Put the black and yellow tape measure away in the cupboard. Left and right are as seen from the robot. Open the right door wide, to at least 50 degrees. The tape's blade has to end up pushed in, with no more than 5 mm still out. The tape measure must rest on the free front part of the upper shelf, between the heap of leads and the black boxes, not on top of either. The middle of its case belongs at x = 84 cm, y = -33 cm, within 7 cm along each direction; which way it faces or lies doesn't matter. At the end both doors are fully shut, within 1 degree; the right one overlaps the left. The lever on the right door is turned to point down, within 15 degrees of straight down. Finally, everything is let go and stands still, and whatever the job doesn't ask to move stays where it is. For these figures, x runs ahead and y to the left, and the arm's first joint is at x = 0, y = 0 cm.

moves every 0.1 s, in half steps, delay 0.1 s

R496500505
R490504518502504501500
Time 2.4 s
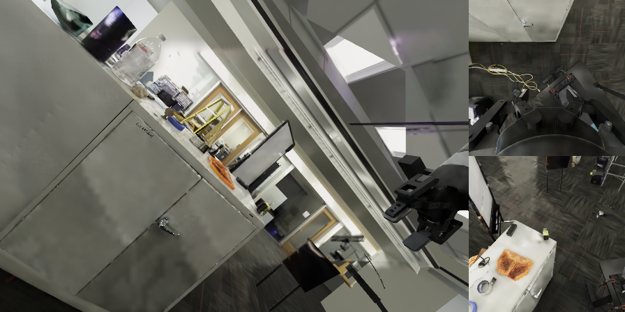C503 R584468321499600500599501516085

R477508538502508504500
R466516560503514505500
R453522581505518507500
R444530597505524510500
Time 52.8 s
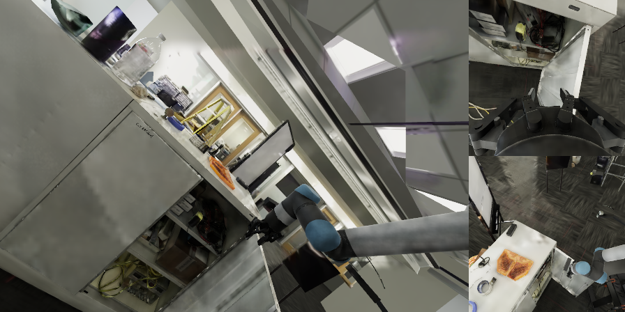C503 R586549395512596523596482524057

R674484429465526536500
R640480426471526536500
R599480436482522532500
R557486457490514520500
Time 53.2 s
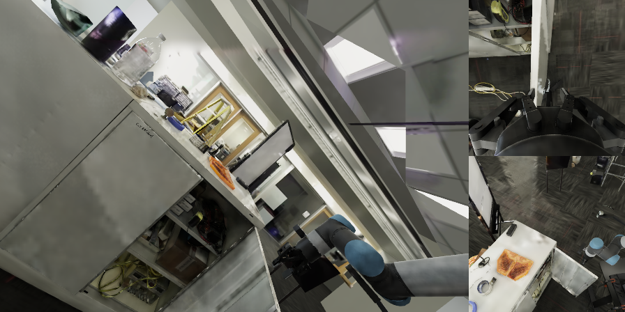C503 R616547383493600502599507509057

R524492481496506510500
R505496497
hold
hold
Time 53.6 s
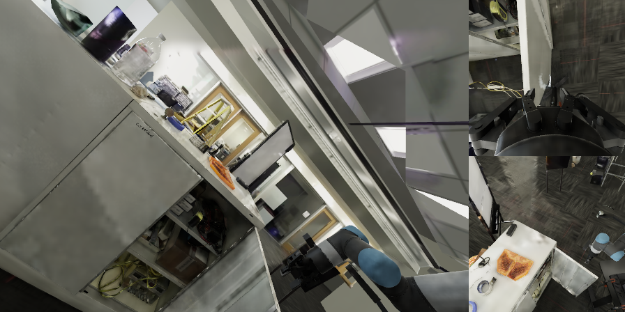C503 R621546379486599499599514505057

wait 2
R499510502500500500480
R496522502500500500480
R494532500500500500481
R493534499
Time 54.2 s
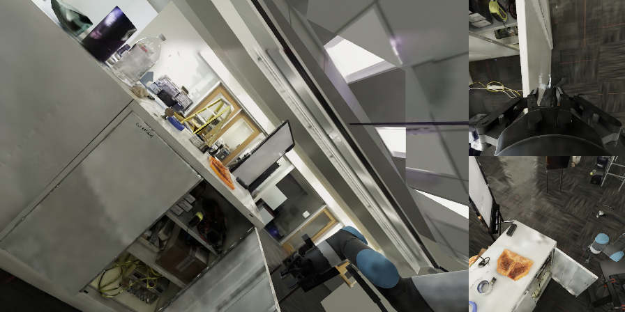C503 R621547379486599499599514505039

R493536496
R493534496
R487532494499502502483
R478530494499504504483
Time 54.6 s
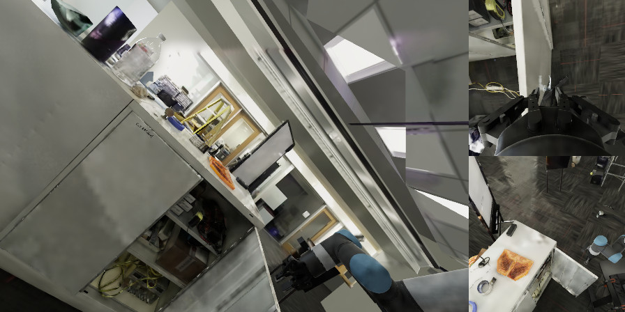C503 R620553379486599500599514504036

R474530493498504506485
R474528493498504509500
R475528492496502507500
R476528494499504507500
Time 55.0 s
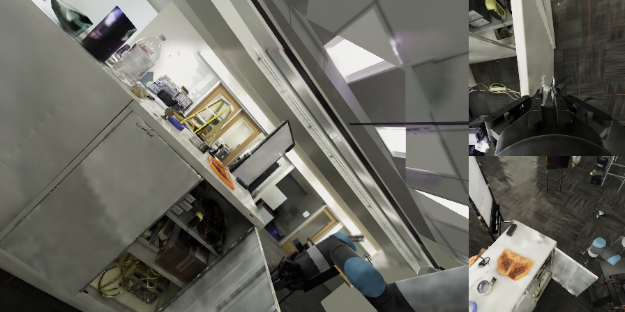C503 R616557379482598499598518502020

R478526494499502504500
R474518496498506509500
R468510494497506513500
R463508494498508514500
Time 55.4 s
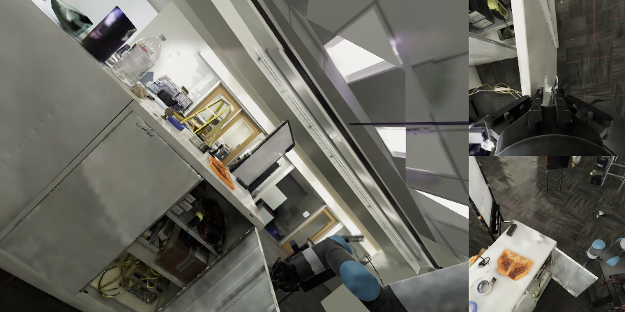C503 R612561378478597499597522499020

R464506492498506514500
R464508492497508513500
R470506492495506512500
R468506494497508513500
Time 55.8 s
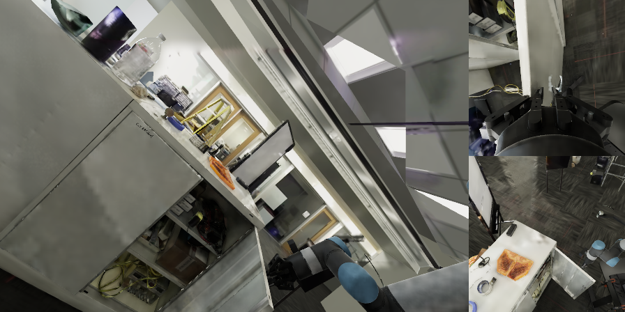C503 R606561378469595499595531494020

R468506494498508517500
R463506494497512521500
R467506495498510520500
R469508496497510519500
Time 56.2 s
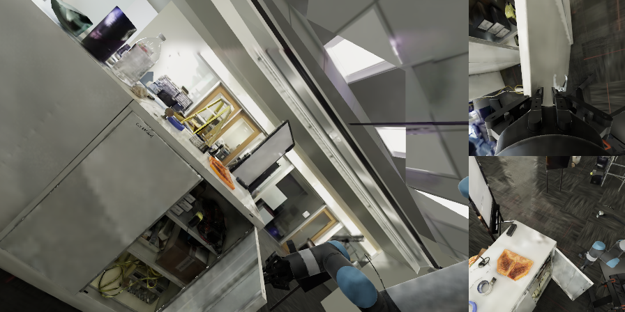C503 R600562377459591501591541489020

R469510496500510518500
R466512497498510520500
R466512497498510520500
R467514498497510519500
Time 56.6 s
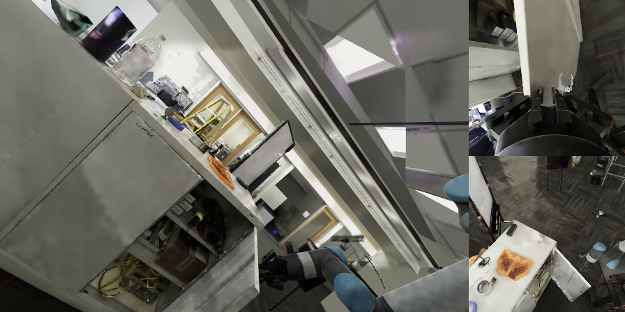C503 R594563377448585503584552484020

R470516498498510517500
R469516499498508517500
R469516499498508517500
R469514499497508516500
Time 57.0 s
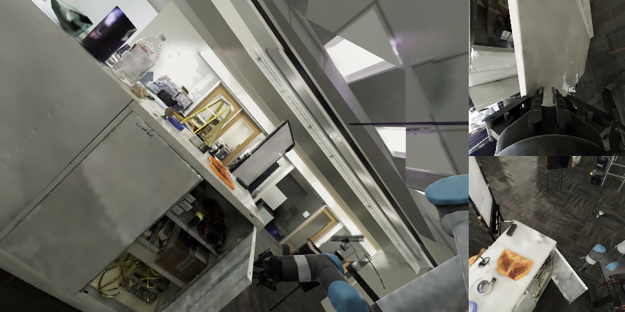C503 R588565378438578506576562479020

R470516500496506510500
R470518500496506507500
R469520502495506506500
R469518502495506506500
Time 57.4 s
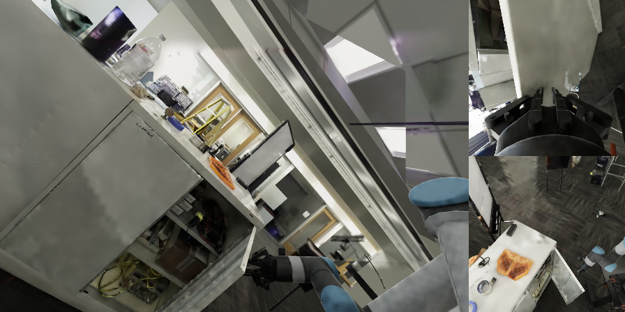C503 R584567379434575508572565475020

R468518503493504505500
R468518503496506505500
R468520503495506506500
R472516502496506505500
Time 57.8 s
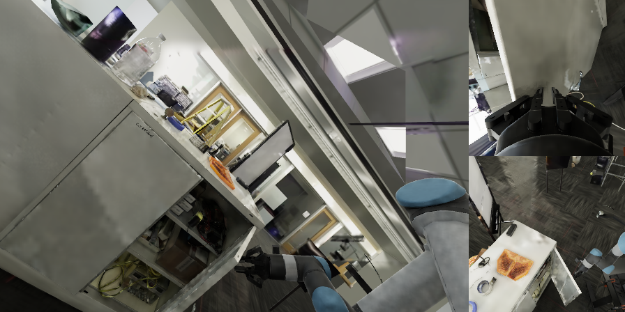C503 R578570380432573508568567470020

R473518503495504503500
R473518503496504502500
R472522505495504503500
R472522505495504503500
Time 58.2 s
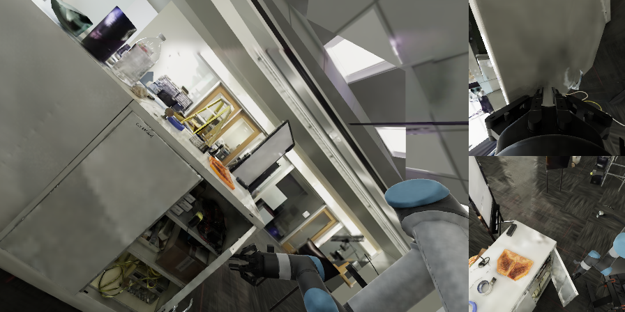C503 R573573381431572509566567466020

R471522506495506503500
R469522505495506503500
R469522505495506503500
R472522505495504503500
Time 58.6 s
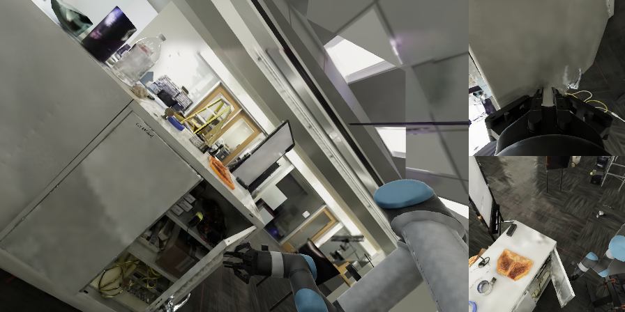C503 R569576382430571509563567462020

R473520506496504502500
R473520506496504502500
R471522506495504503500
R472522507495506503500
